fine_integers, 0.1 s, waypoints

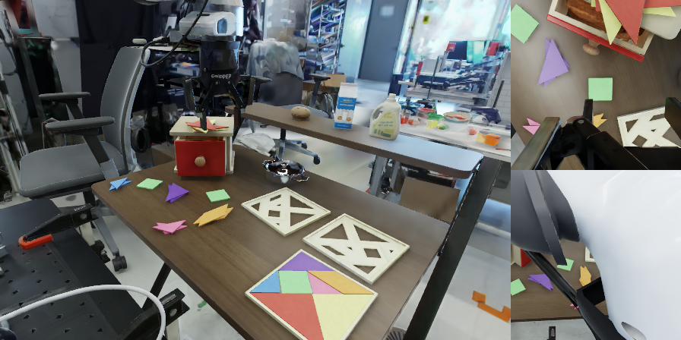R 620 124 150, 3 3 -100, 95 -30 2, 71. Camera 249 -348 318, 65 64 -41, 71 -70 4
61995,12442,15021,-25315,-18563,-632,7126

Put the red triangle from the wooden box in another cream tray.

63706,20723,16022,-25853,-17879,76,7118
